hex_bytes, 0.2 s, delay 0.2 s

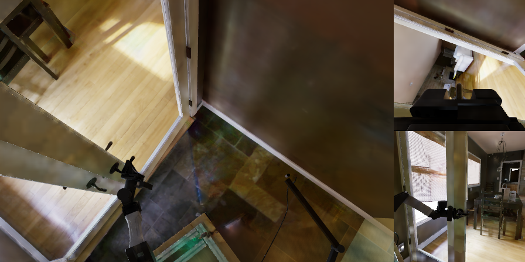R -343 1467 231, 14 7 99, 31 94 -11, 13. Camera 1663, 1 96 26, 100 -1 0

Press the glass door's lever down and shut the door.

7727C48477DA84B80AFFF
